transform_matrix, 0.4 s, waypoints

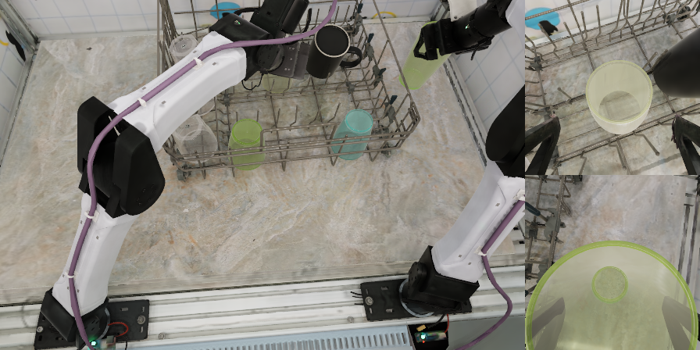R 484 -420 156, 48 9 -87, 18 -98 0, 80. L 487 -74 154, 66 -20 -72, -31 -95 -2, 95. Camera -48 -4 686, 44 -4 -90, -8 -100 0
right matrix: 0.860 0.179 0.478 0.484 0.155 -0.984 0.090 -0.420 0.487 -0.004 -0.874 0.156; gripper: 0.080
left matrix: 0.682 -0.307 0.664 0.487 -0.238 -0.951 -0.195 -0.074 0.692 -0.025 -0.722 0.154; gripper: 0.095

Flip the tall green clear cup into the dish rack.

right matrix: 0.837 0.092 0.539 0.445 -0.013 -0.982 0.188 -0.421 0.547 -0.164 -0.821 0.253; gripper: 0.060
left matrix: 0.660 -0.312 0.684 0.451 -0.114 -0.941 -0.319 -0.059 0.743 0.133 -0.656 0.231; gripper: 0.096
